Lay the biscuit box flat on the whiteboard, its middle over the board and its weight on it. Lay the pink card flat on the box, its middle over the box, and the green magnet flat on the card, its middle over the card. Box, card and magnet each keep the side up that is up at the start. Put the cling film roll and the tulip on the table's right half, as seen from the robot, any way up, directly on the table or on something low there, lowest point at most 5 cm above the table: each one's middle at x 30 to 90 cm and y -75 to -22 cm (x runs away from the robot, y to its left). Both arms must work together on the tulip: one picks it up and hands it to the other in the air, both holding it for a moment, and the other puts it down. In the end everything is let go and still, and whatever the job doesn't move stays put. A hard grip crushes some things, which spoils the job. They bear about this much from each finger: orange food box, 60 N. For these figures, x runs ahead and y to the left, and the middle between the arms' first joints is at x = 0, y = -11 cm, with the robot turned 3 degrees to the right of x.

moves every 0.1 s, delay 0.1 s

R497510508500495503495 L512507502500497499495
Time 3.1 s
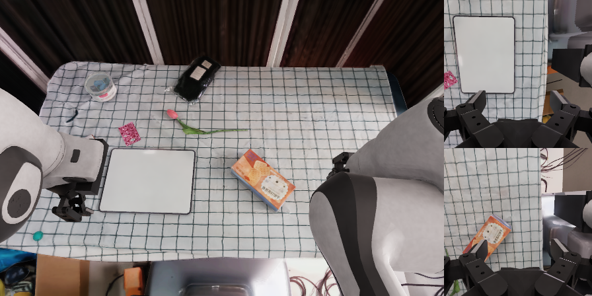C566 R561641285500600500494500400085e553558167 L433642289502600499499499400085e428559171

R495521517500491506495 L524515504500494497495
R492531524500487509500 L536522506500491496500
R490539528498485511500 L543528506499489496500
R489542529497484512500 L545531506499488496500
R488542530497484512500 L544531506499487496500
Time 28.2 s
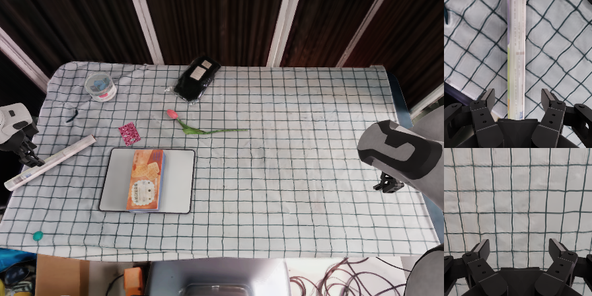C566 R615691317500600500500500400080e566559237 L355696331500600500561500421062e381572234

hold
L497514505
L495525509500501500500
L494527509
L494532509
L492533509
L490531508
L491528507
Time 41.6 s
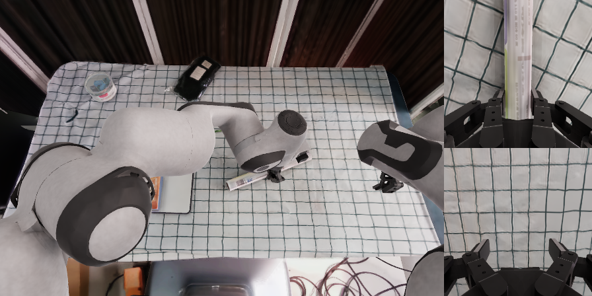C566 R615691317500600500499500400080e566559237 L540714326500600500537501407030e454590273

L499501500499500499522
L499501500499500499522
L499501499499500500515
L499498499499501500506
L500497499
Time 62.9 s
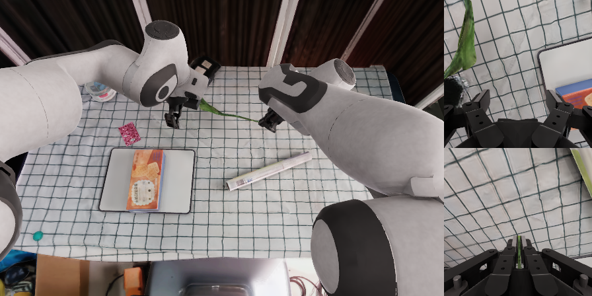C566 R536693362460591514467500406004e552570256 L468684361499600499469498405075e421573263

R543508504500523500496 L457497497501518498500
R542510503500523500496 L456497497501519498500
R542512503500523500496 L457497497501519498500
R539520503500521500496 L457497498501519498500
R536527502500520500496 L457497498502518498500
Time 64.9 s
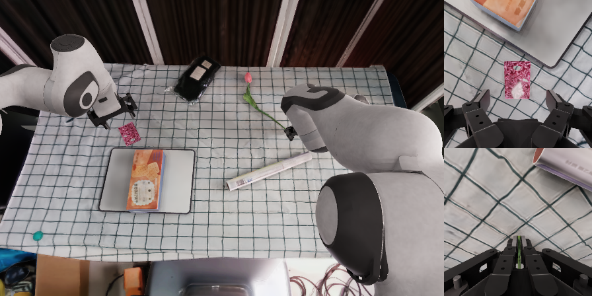C566 R561713365470591529429499430004e557579265 L418694361501600498414500450075e401575259

L498512504
L497512504
L497512504
L497509504
L497507504
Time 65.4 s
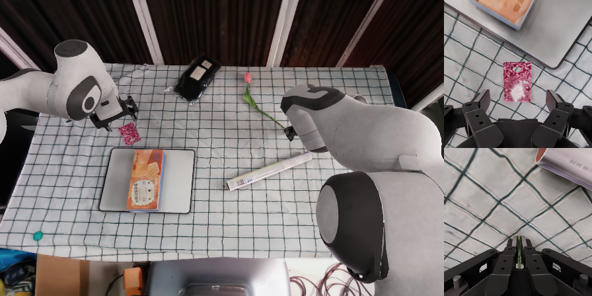C566 R560713365470591530429500430004e558580265 L418698361501600498413500451075e400577260

L497504504
L497503505
L498502503
L499502502
hold
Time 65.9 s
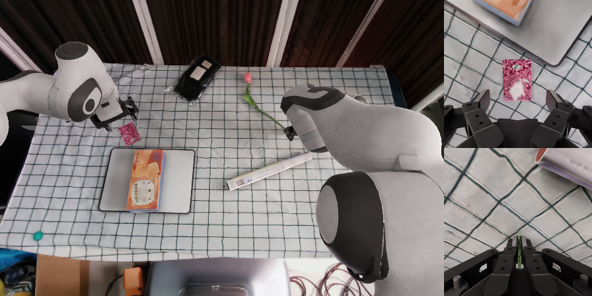C566 R560713365470591530429500430004e558580265 L417699362500600500413500451075e400577261

hold
hold
hold
hold
R501499500500500500531
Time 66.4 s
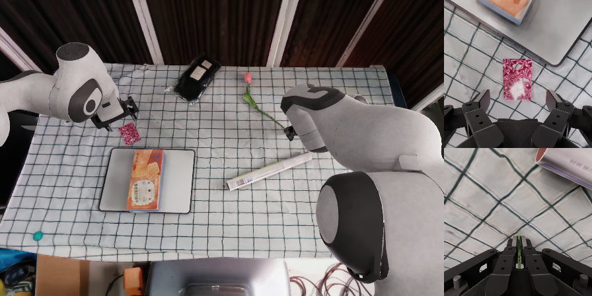C566 R560713365470591530429500430004e558580265 L417699362500600500413500450075e401577261

R501499500500500500531
R501499500500500500528
R501499500500500500519
R501499500500500500510
hold
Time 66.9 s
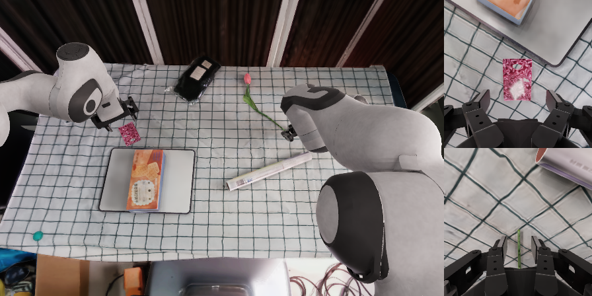C566 R560713365470591530429500430035e558580265 L417699362500600500414500450075e400578261

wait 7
R499485499 L500512503
R499471499 L500525506
R499459499 L500534506
R497455496 L502537506
R496462491 L502530507
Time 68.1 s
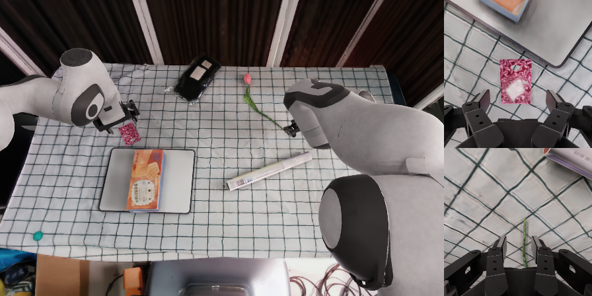C566 R562706368470590532429502430035e558577263 L416705361499600500413500450075e400579263

R495470487496500500500 L501521508
R496477485496500500500 L500514508
R496482485496500499500 L500509508
R497485486496500499500 L500507507
R496488487496501500500 L500506507
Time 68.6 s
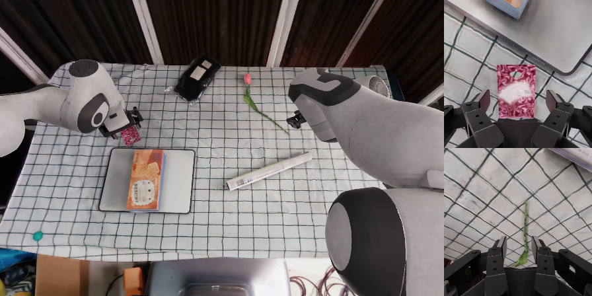C566 R562695369470589533429503429035e557572258 L417713361500600499413500450075e399584266

R496490487496501500500 L499506506
R497493487496501500500 L499505506
R497497487495500500500 L499506506
R497499488495500500500 L500507505
R497500488496500499500 L500509504
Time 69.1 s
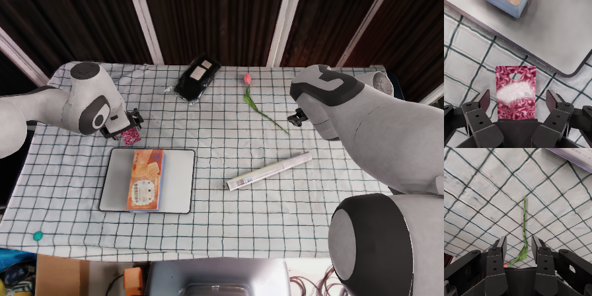C566 R561691368470589533429502429035e557570256 L417715361500600500413500450075e399585267

R497500489496501499500 L500507504
R496500489496501499500 L500505504
R496500491497500500500 L500503505
R498499493 L499501505
R500499496 L499500505
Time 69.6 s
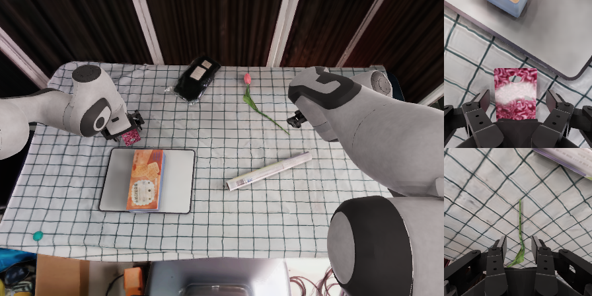C566 R560691366470591530429500429035e556569255 L417717361500600500413500450075e399586267

R501500498 L500500504
R501500500 L500500503
hold
hold
hold
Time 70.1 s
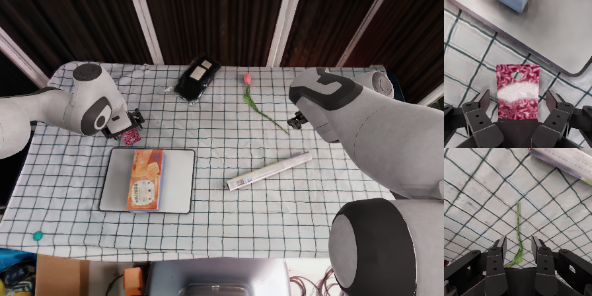C566 R561691365470591530429500429035e556569254 L417717362500600500413500450075e399586268

hold
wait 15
L500499500500499500460
L500499500500499500460
L500500500500499500460
L497502498499499500460
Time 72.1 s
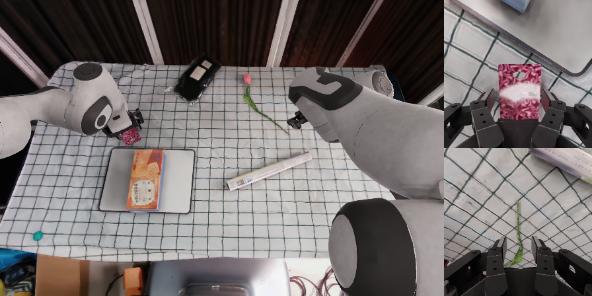C566 R560691365470591530429500429035e556569254 L418716363500600500413500450058e399586268

L495504496499499500460
L496504496499499500460
L496504496499499500460
L496504496499499500460
L496504496
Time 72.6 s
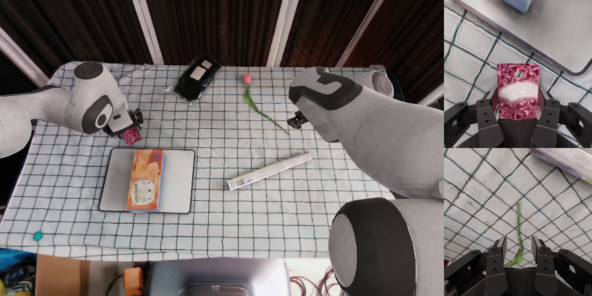C566 R561691365470591530429500429035e556569255 L418716363500600500413500450053e400585268

L496504496
L496504496
L496504496
L496490496
L496476496
L496462497
L500450498
L508447490500503498490
L513449482500506498490
L519460468500510498490
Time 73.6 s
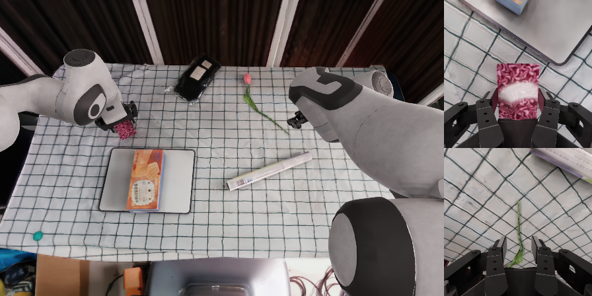C566 R561691365470591530429500429035e556569255 L416704363498600500414498448052e401580264

L522470457499513498490
L524481449499515498490
L525487446499515498490
L525491447500516497490
L525492448501516497490
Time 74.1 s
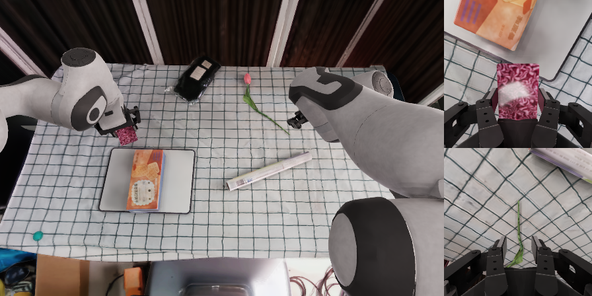C566 R561691365470591530429500429035e556569255 L423696351498600498408498460052e405570254

L524492449502516498490
L523492449502515498490
L522492449502515499490
L520492449502515499490
L519493449503516500490
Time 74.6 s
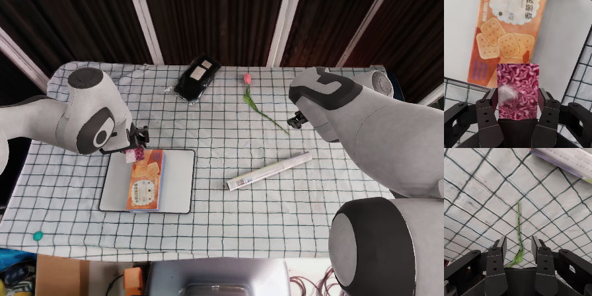C566 R561691365470591530429500429035e556569255 L432694336500600497403500477052e411562245

L517495450503515500490
L510496462503511501490
L506500466503510502490
L504503471503509501490
L505505473502509501490
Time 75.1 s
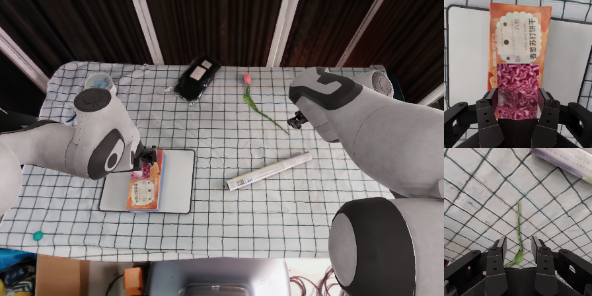C566 R561691365470591530429500429035e556569255 L439693322501600498400500492052e420556236

L502510479502507500490
L500512485502505500490
L499513491503503500490
L498513494503503500490
L499511496502502499490
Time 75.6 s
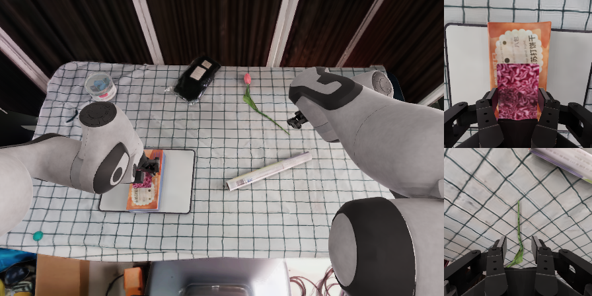C566 R561691365470591530429500429035e556569255 L441695316499600498400499498052e424555233

L501512497
L503513498
L503514499
L504512499
L504509499
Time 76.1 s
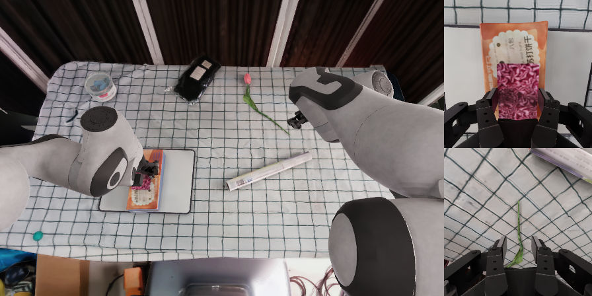C566 R561691365470591530429500429035e556569255 L440698316498600498400498499052e421555235

L504506500
L504505500
L503504500
L503503500
L503503499
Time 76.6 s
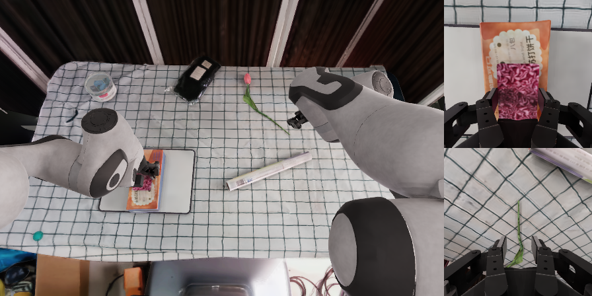C566 R561691365470591530429500429035e556569255 L440699316499600498400499499052e420556237

L501503498
L501502499
hold
hold
hold
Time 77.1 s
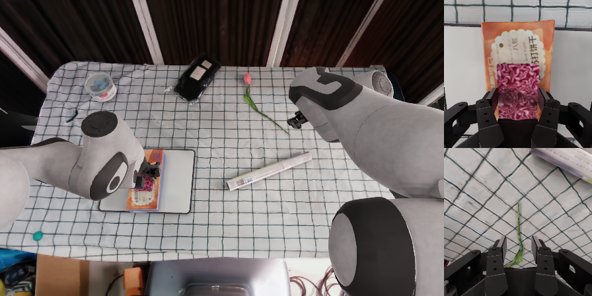C566 R561691365470591530429500429035e556569255 L441700315500600499400500499052e419556237

hold
L499499500500500500516
L499499500500500500516
L499499500500500500516
L499499500500500500510
hold
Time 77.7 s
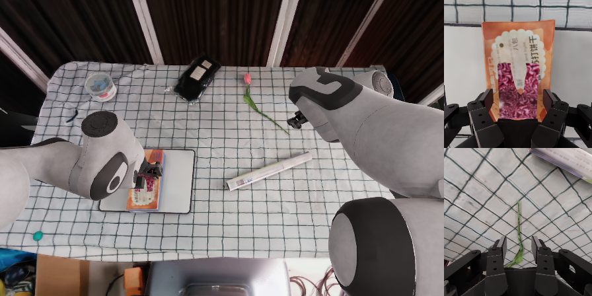C566 R561691365470591530429500429035e556569255 L441700315500600499400500499068e420556237

hold
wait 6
L497487499500499500500
L495474497
L482472490500496501500
L468476481500495504500
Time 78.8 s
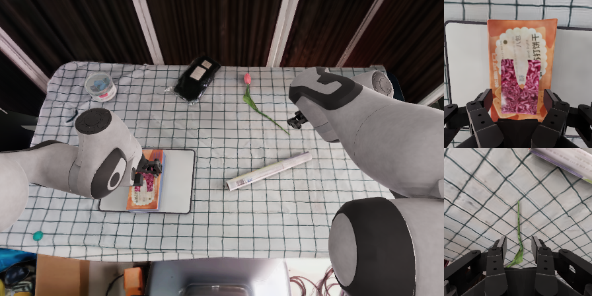C566 R561691365470591530429500429035e556569255 L441697316504600500400504496068e422555234

L458486473499493506500
L454494469498492506500
L454498468498491504500
L455500470498491503500
L457501471498490501500
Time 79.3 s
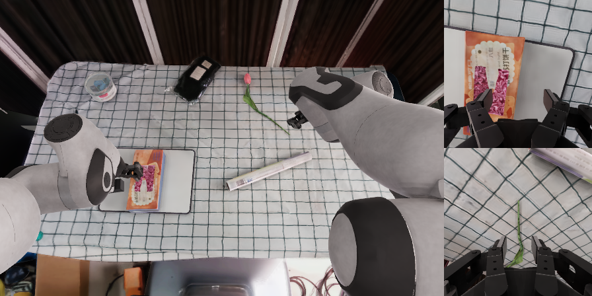C566 R561691365470591530429500429035e556569255 L427693309501600501401501484068e437552224

L459502473499490501500
L461502474499490500500
L461502475499491500500
L460502476500491500500
L460502476500490500500
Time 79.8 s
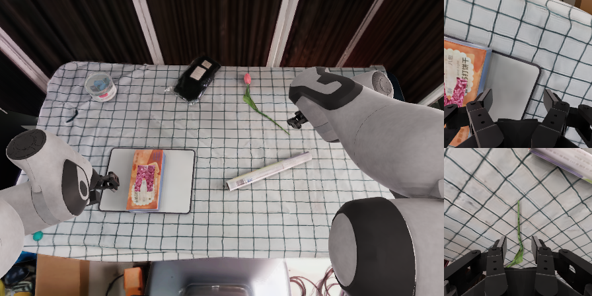C566 R561691365470591530429500429035e556569255 L412694300500600500405500470068e439552221

L460502476500490500500
L461502477500490500500
L461502477501490500500
L461503477501490500500
L460503477501491500500
